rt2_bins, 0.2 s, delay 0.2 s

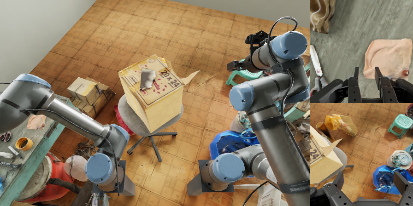R 368 -339 542, 47 1 -88, -1 -100 -1, 87. L 379 924 72, 0 0 -100, 7 -100 0, 30. Camera -162 19 1173, 50 2 -86, 0 -100 -2

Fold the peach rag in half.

0 128 128 128 128 128 128 1 127 128 97 128 128 128 168
